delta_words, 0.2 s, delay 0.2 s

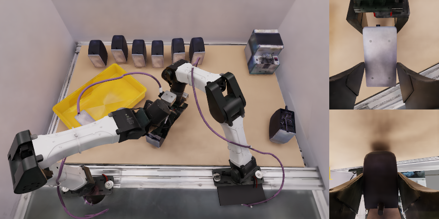R -1 779 368, -23 87 -44, 87 -1 -49, 61. L -29 695 311, 32 76 57, 87 0 -49, 60. Camera 842, -1 88 47, 100 1 0

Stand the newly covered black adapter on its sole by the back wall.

R right 0 close 21 L left 7 down 9 near 3 tipleft 1 close 20
